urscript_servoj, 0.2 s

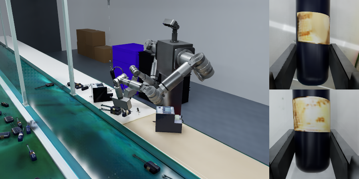R joints 111 -112 -107 -100 -35 118 58, 339 -171 46, 18 -25 -95, -80 -60 0, 27. L joints -140 -96 164 -69 -64 88 79, 434 45 49, -26 -16 -95, -54 84 0, 27. Camera 946 1677 876, -32 -88 -34, -94 34 0
servoj([1.9312, -1.9488, -1.8750, -1.7511, -0.6081, 2.0576, 1.0049]) # right
rq_move(168) # right
servoj([-2.4505, -1.6691, 2.8709, -1.1991, -1.1208, 1.5344, 1.3856]) # left
rq_move(169) # left

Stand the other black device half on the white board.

rq_move(203) # right
rq_move(204) # left
